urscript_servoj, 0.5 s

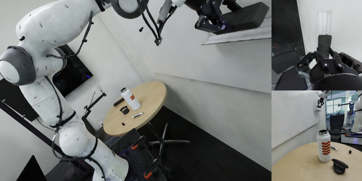R joints 11 9 -44 -100 27 131 49, 637 -309 467, 51 -3 -86, 86 -3 51, 48. Camera 269 -598 598, 12 92 -37, 77 -32 -55
servoj([0.1978, 0.1508, -0.7629, -1.7389, 0.4644, 2.2779, 0.8514])
rq_move(115)

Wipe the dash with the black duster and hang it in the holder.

servoj([0.1419, 0.2029, -0.7502, -1.6735, 0.5490, 2.1871, 0.7681])
rq_move(234)
